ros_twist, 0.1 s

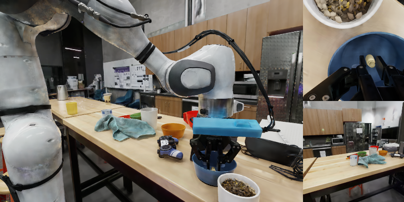R 273 -402 23, 0 0 -100, -27 96 0, 24. Camera -168 -470 295, 84 51 -15, 52 -86 -4

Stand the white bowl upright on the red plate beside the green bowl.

twist: {linear: {x: -0.004, y: -0.001, z: 0.054}, angular: {x: 0.00, y: 0.00, z: 0.00}}
gripper: {position: 0.024}
